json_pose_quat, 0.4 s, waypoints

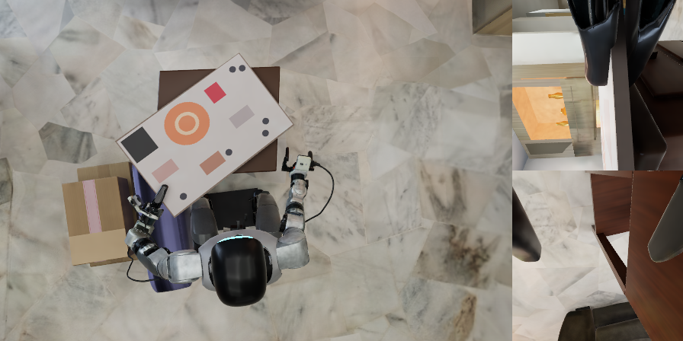R 296 -259 658, 88 -20 -44, 25 97 5, 78. L 215 222 761, 83 -56 -2, -2 0 -100, 7. Camera 160 -4 2010, 6 -7 -100, -12 -99 6
{"right": {"position": [0.296, -0.259, 0.658], "rotation": [0.528, 0.120, 0.840, -0.043], "gripper": 0.078}, "left": {"position": [0.215, 0.222, 0.761], "rotation": [0.327, -0.339, 0.628, -0.620], "gripper": 0.007}}

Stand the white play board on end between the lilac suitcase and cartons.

{"left": {"position": [0.219, 0.229, 0.828], "rotation": [0.326, -0.351, 0.632, -0.610], "gripper": 0.000}}
